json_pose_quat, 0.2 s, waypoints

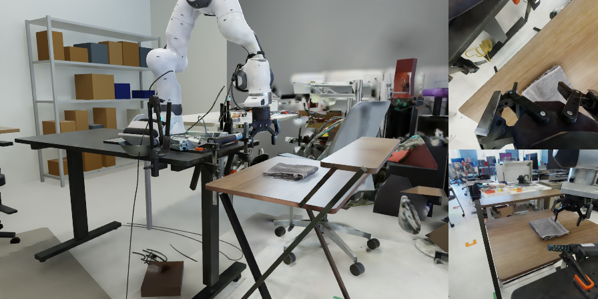R 502 12 101, 3 10 -99, 61 78 10, 89. Camera 1121 -1170 320, -56 81 -17, 82 57 0
{"arm": {"position": [0.502, 0.012, 0.101], "rotation": [0.000, 0.325, 0.944, 0.052], "gripper": 0.089}}

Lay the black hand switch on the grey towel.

{"arm": {"position": [0.460, 0.019, 0.139], "rotation": [-0.021, 0.447, 0.892, 0.066]}}
